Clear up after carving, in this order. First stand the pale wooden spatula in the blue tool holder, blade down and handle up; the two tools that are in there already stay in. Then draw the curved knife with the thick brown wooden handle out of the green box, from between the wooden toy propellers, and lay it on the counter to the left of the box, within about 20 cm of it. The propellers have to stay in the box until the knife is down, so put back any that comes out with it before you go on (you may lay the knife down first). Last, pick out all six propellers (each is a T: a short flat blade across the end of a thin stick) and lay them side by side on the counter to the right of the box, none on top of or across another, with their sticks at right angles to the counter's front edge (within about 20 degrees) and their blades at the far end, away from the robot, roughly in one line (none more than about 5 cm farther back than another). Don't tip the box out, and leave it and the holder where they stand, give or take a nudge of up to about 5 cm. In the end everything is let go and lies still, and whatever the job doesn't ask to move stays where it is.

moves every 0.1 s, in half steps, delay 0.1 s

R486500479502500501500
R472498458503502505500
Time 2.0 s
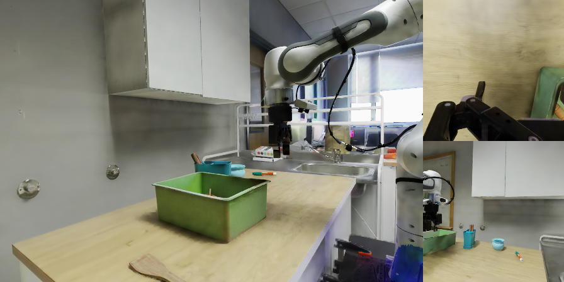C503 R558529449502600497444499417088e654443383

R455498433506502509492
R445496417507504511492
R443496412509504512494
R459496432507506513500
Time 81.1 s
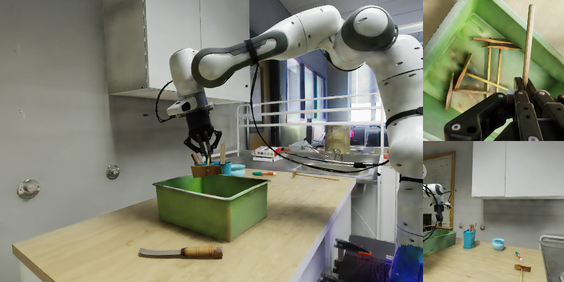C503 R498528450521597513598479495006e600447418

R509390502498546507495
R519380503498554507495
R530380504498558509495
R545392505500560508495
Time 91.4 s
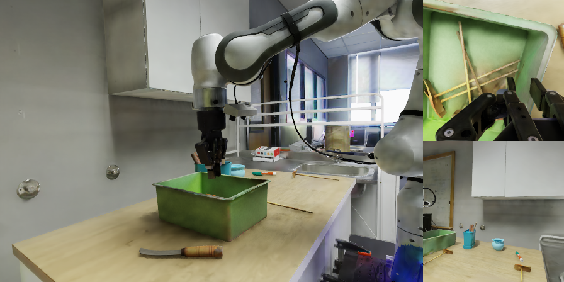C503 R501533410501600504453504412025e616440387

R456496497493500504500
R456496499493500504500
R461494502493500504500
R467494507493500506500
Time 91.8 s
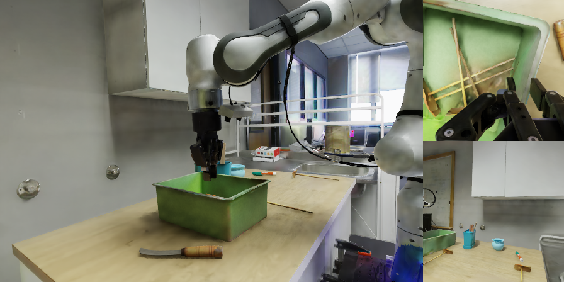C503 R499534408502600504453504412025e614440393

R472492510493502506500
R474492513495502505500
R476490512495502505500
R476490512495502505500
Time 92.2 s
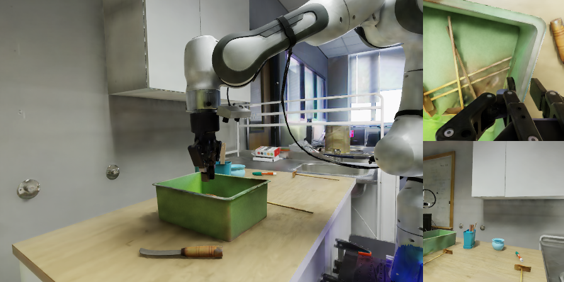C503 R497534408502600502453503412025e613440396

R480492511
R486496510
R493498506
hold
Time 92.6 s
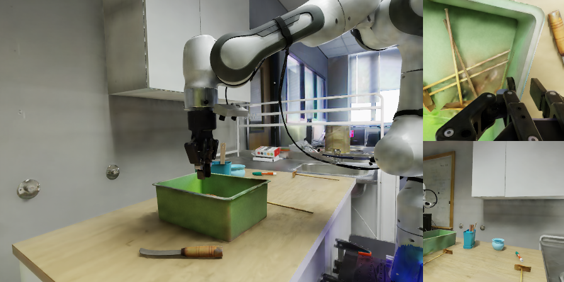C503 R495533409499600500452500412025e612440399

hold
hold
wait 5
R497514519500494500500
R492530539497488503500
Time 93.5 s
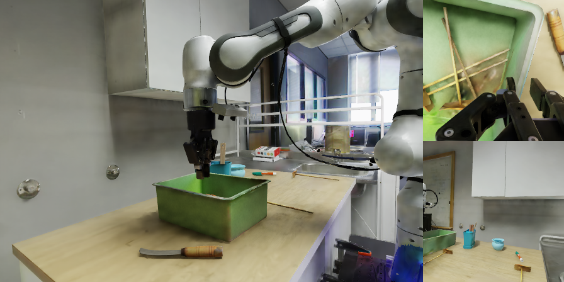C503 R494533409499600500453499412025e612441400

R487546559489482505500
R483562575483476505500
R480572582479472506500
R483560560480476503500
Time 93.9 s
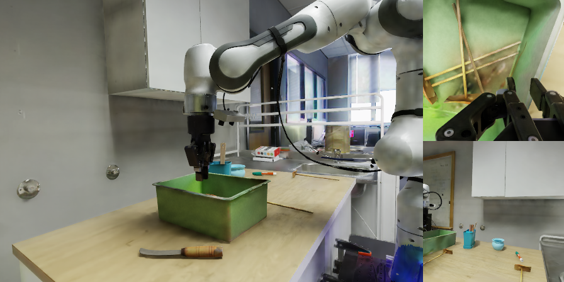C503 R493537418497600499458498409025e610441405

R481562555478476504500
R477560554481474505500
R473560563479472506500
R474548550481476505500
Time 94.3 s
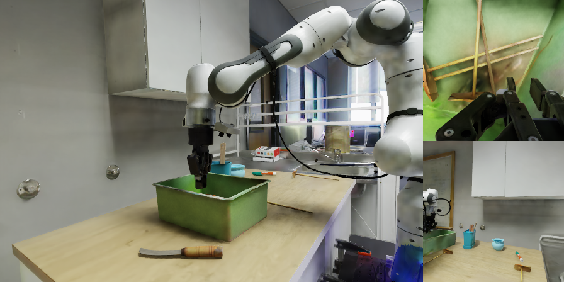C503 R491545428496600492467492406025e608444418

R474562542481478505500
R474572534483480505500
R475578529484480502500
R477570521486482502500
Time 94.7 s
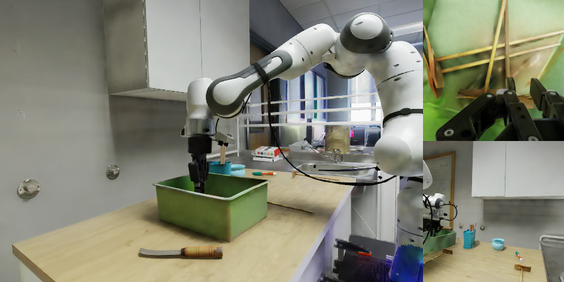C503 R489552435496599486475486404025e605449429

R477564508488486501500
R481558497490490503500
R483550492492492502500
R487544491494492502500
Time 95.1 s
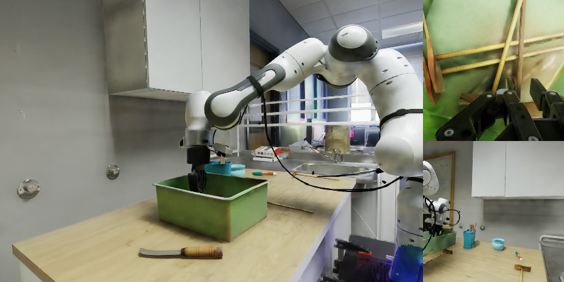C503 R488561437496598482479482404025e602453436

R490540492496494501500e480514510
R492538494498494501500e481512505
R495536495
R496536493498494501500
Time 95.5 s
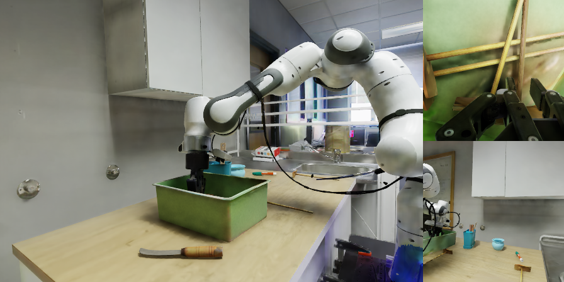C503 R487564436496598482479481404025e600455437

R497536495496494501500
R499534496
R501530498
R501526498
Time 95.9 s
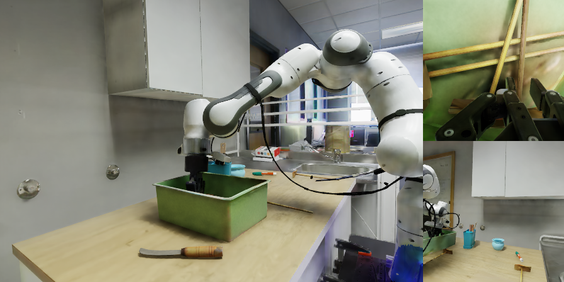C503 R486566436496598481480481404025e599456438

R501522498
R501520498
R501520498
R501520498
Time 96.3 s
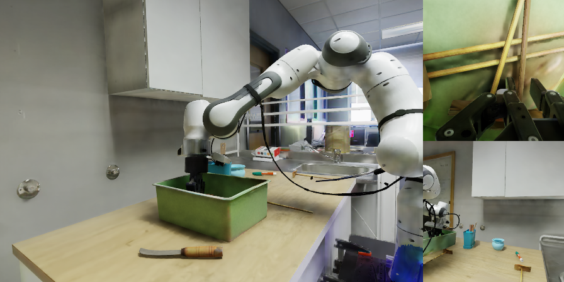C503 R486567436496598481480480404025e599456438

R501514498
R502508499
hold
hold
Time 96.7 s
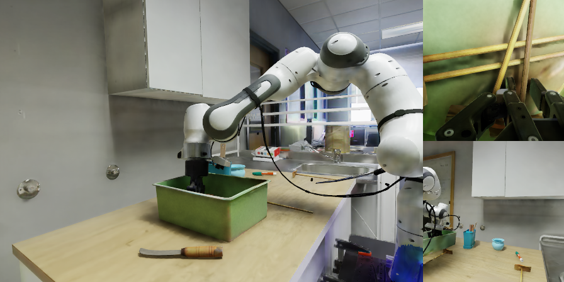C503 R486570435496598480482479404025e598457439

hold
hold
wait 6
R500496500502502499475
R500498500502502499475
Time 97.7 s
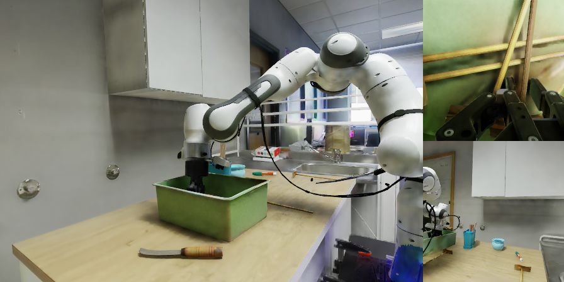C503 R486570436496598479482479404024e598457439

R500498500502502499478
R500498500502502499489
R500498500502502499494
R502500499500502500494
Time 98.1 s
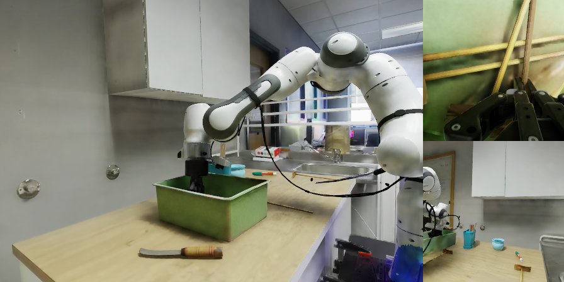C503 R486569436496598480483479404006e598457439

R502500499500502500494
hold
hold
hold
hold
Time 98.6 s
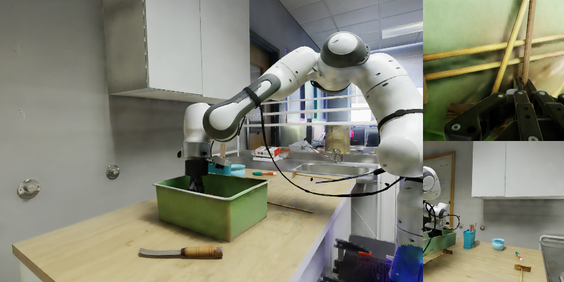C503 R486569436496598480482480404006e598457438

R502488501502500508494
R503474503502500516494
R505450505505500528494
R512432505506498538494
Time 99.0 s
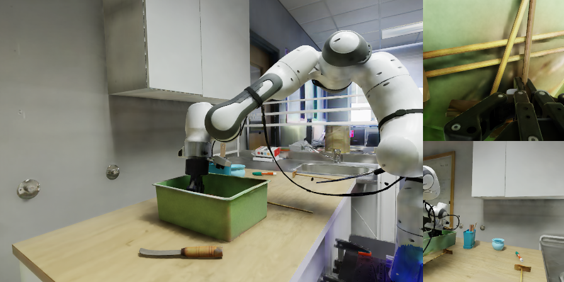C503 R485568436491598482482480404006e600455437

R516418506507496544494
R519416509510496547494
R520418513514496546494
R519424518516496545494
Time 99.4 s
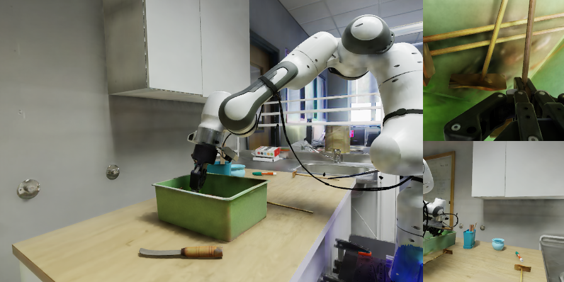C503 R484555436467593483486477404006e611447430

R494428522516496537494e543468435
R465426526512496530494e516484460
R445398521510496520494
R436368515506496515494
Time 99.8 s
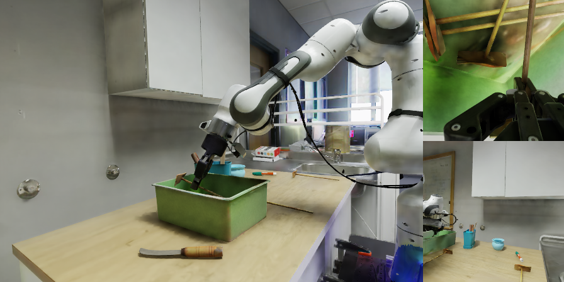C503 R484547439452587488489481402006e618442422

R447338510503496510494
R463326508499496504494
R477364508
R486402510
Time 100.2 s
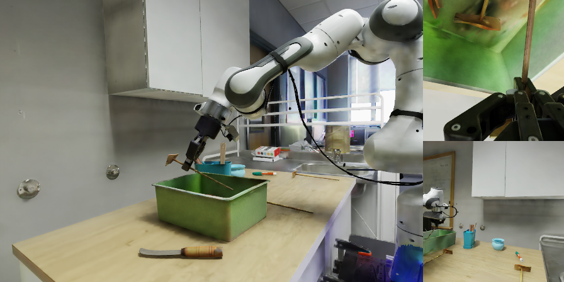C503 R478530439448585490491483402006e620441419

R491436506
R493450504
R493452504
R493452504
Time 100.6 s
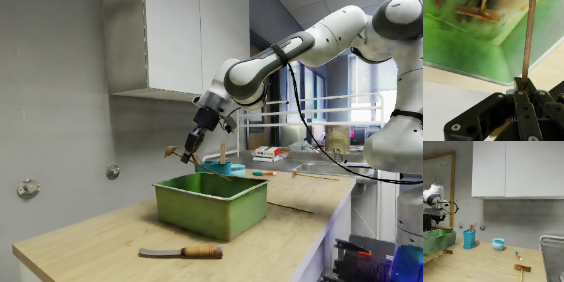C503 R478526440449585490491483402006e621441418

R493456504
R494466502
R498482501
R499494498
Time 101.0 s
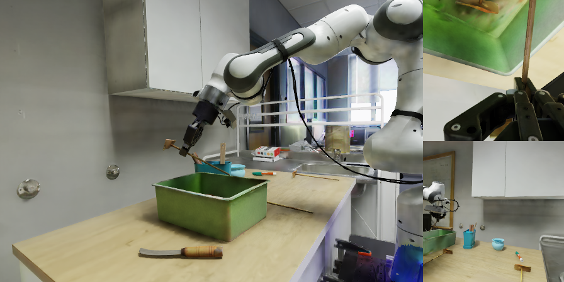C503 R477520440448585489492482402006e622441419

hold
R499506498
R499506498
R500506500
R500506500
R500506500
R500506500
R500506500
R498504501
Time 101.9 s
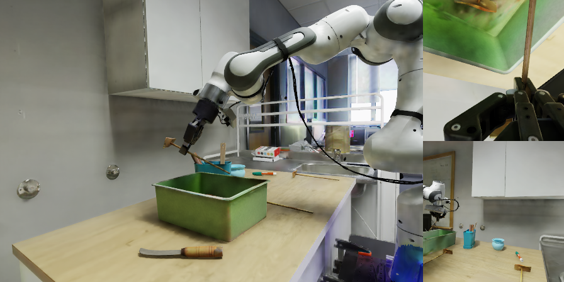C503 R477520440448584488492482402006e623441420

R498504501
hold
hold
hold
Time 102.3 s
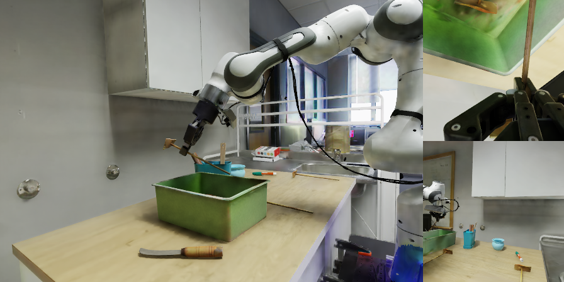C503 R477520440448585489492482402006e623441419

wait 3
R520498513502504499494
R540498527
R567498540503508495494
R584494544501508496494
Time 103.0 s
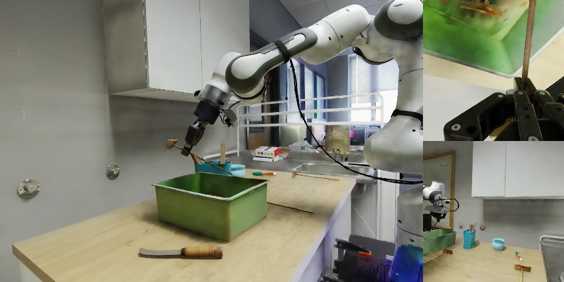C503 R479521443449586492490485402006e624441420

R594490543498508494494
R575488524495504497494
R578486521495504495494
R582486522496506493494
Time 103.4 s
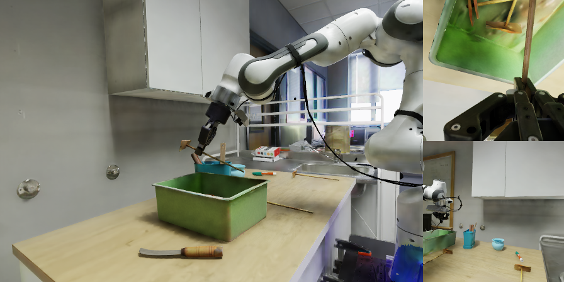C503 R489522451452587496483487402006e633442422

R593488529499510488494
R577486523500508492494
R579484525500508492494
R584486527500508492494
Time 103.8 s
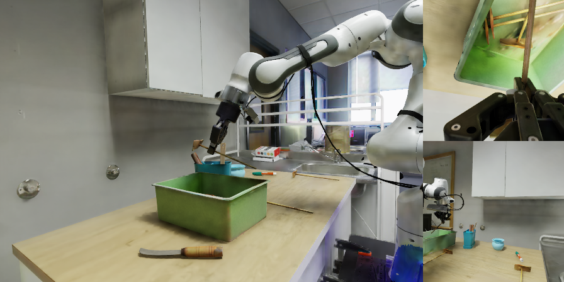C503 R500522456456590499477488403006e640442424

R592486536499510490494
R578486527500508492494
R579486526500508492494e571520510
R584490527500508492494e573522510
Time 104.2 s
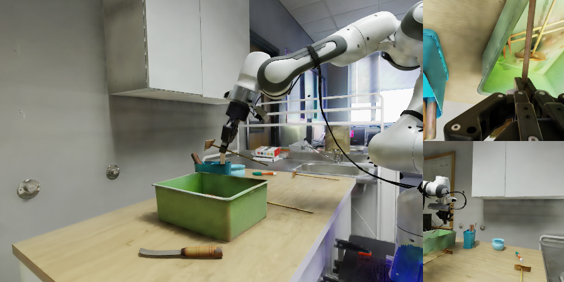C503 R510522462461592502471489405006e647444424

R591494532500510492494
R577492525500506494494
R579496525500508492494
R581502526499510490494
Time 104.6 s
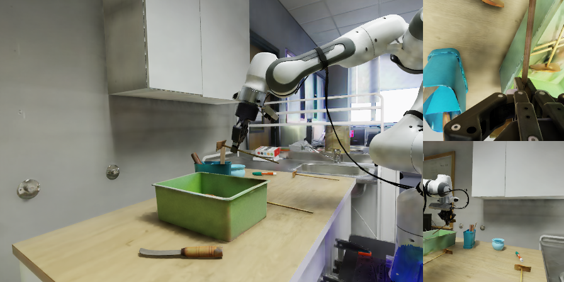C503 R521523468466594504465491407006e654446424

R589508532501512487494
R573504524502508491494
R571512525502508491494
R573522524502508491494
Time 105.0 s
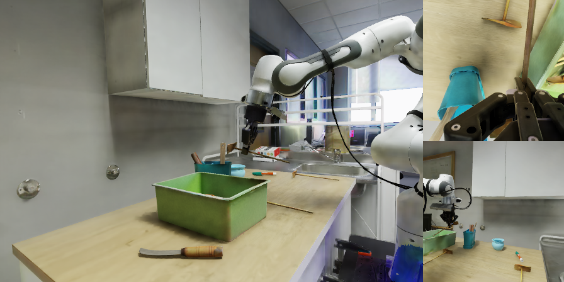C503 R531526474471596505459493409006e658447423

R580532530501510489494
R566524522500508492494
R561532521500508492494e532514498
R560542521500508492494e525512502
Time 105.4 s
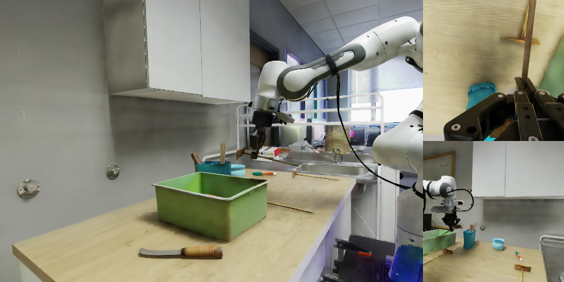C503 R540532478477597507454495412006e661447421

R564556524499510490494
R552544517498506494494
R546550519500508494494
R541556520500508494494
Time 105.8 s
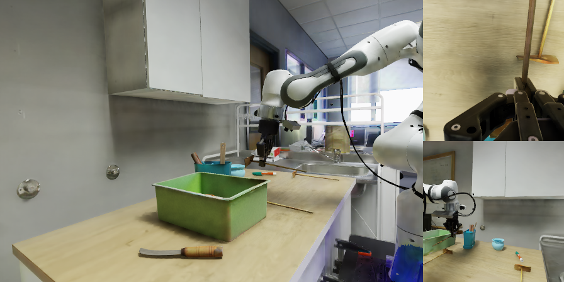C503 R548540482482598507449497414006e662447422

R542568524502510491494
R533556522502508493494
R531562525502508493494
R529564525502508493494
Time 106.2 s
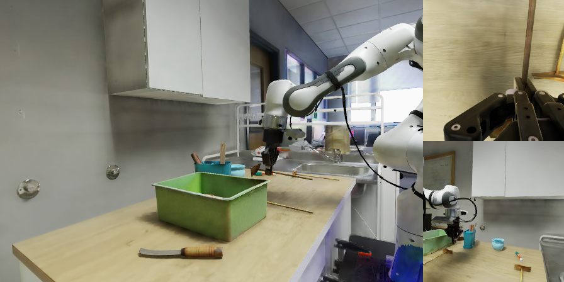C503 R554549484487599506445497417006e660447422

R529570525502508493494
R527564524504506493494e465490507
R515556517505502495494e467492509
R503546510
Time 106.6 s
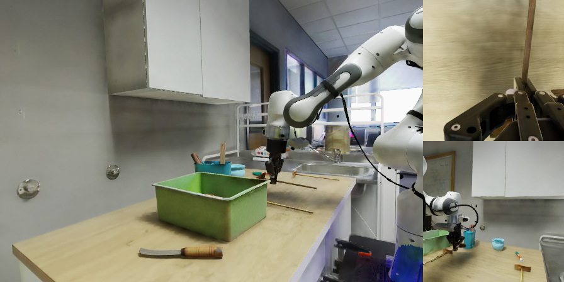C503 R560559487491599506440499420006e656445422

R495538503
R492532502
R494528502
R494524502
